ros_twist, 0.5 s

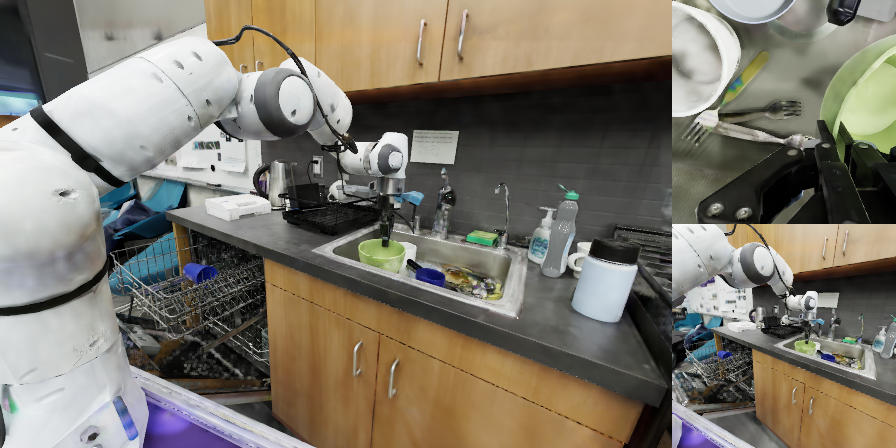R 699 -288 16, -7 -2 -100, -100 3 7, 8. Camera -153 -410 319, 91 32 -28, 34 -94 2

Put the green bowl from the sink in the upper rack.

twist: {linear: {x: -0.064, y: 0.052, z: 0.144}, angular: {x: 0.00, y: -0.01, z: -0.11}}
gripper: {position: 0.000}
